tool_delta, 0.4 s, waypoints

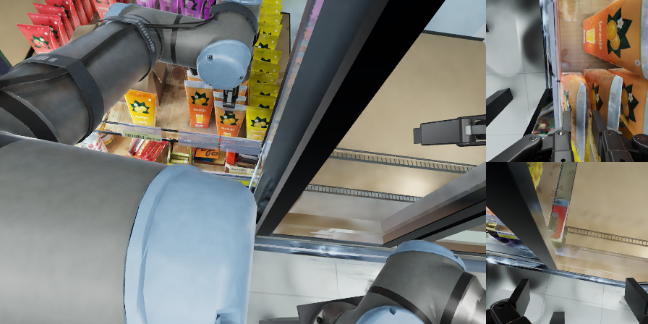R 319 332 232, -4 88 47, 99 -2 11, 87. L 33 615 479, 1 100 0, 10 0 99, 22. Camera 1007, 9 88 46, 99 -11 0

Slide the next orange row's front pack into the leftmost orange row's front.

L500500508501501501478
